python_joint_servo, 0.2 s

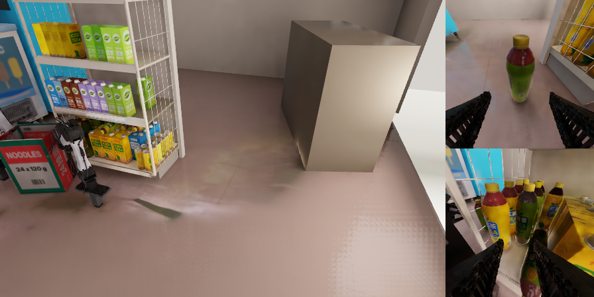R joints 67 89 39 33 40 9, 268 -85 187, 89 41 -22, 43 -90 4, 49. L joints -14 99 19 58 0 1, 377 323 69, 90 -23 -38, -25 -97 0, 94. Camera -907 -1571 1074, 80 27 -53, 32 -95 0
right.servo_j([1.161, 1.551, 0.689, 0.569, 0.694, 0.158])
right.gripper.move(0.049)
left.servo_j([-0.240, 1.725, 0.339, 1.004, 0.001, 0.016])
left.gripper.move(0.094)

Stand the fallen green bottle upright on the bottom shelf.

right.servo_j([1.136, 1.473, 0.829, 0.149, 0.678, 0.320])
